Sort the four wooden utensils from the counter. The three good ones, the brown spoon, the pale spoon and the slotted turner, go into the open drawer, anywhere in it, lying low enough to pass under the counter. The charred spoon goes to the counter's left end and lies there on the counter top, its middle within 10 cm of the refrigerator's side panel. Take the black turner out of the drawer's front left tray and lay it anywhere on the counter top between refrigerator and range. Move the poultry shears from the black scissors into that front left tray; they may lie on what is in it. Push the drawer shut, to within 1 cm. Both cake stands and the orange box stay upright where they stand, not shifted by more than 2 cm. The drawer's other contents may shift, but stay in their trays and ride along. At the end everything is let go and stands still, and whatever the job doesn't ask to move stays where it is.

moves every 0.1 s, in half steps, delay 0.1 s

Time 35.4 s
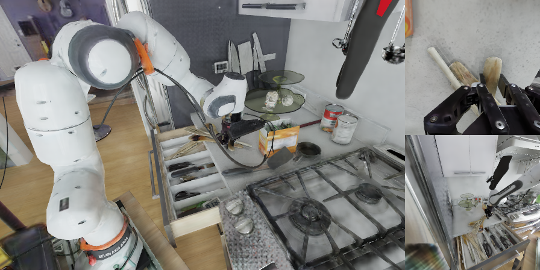C534 R518644431493598516409501458024e447518354

hold
R498476494
R496454492
R496440490
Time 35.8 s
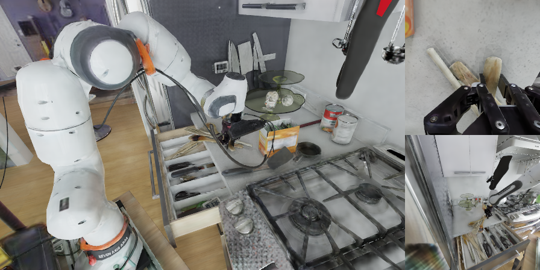C534 R519644431493598516409501458024e447518355

R491428486
R489440484
R489458484
R487474485
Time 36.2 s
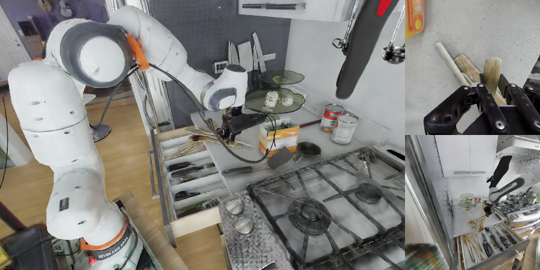C534 R520637431494599516409502458024e444516353

R487484487
R487486487
R487486487
R489486488
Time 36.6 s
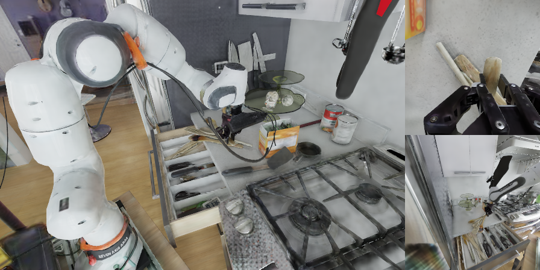C534 R519636431494599516409501458024e443516353

R492488492
R490492496
R490498500
R492502500
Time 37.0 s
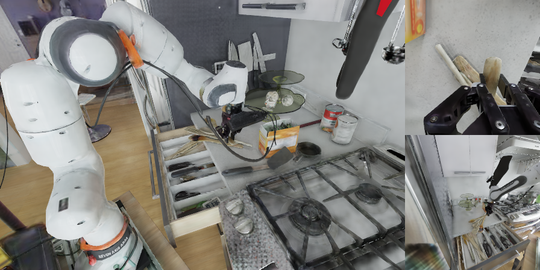C534 R519634429493599515409500458024e442515352

R496504500
hold
R504502502
R506500502
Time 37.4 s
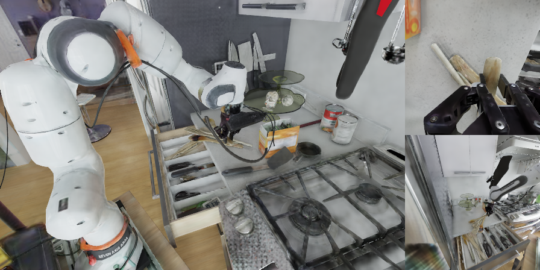C534 R517635429493599515409500459024e441515352

R504500502
R504500504
R504500504
R504500504
R504500504
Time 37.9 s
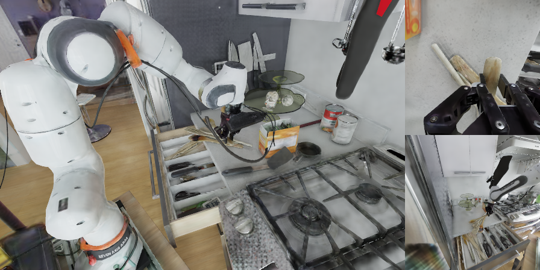C534 R518635429493599516409500458024e441515352

R504500504
R504500504
R504500504
R502500504
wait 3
R482496503
R462492504
R416484506500504500490
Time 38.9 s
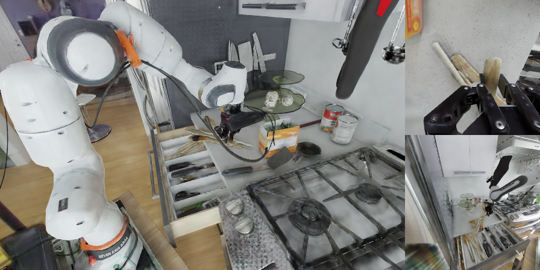C534 R517634430493598516409500458024e440515352

R374476502500506500490
R334476500500510498490
R310478495500512496490
R295490489498514496490
